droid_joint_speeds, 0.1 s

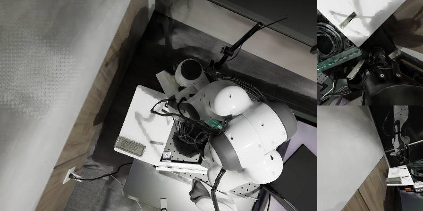R joints -28 5 -12 -166 -4 171 95, 270 -216 63, 1 -1 -100, 76 -65 2, 56. Camera 305 -14 1545, 1 -4 -100, -93 -37 0

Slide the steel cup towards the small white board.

[0.05, 0.08, 0.05, 0.10, 0.15, -0.03, 0.18, 0.82]
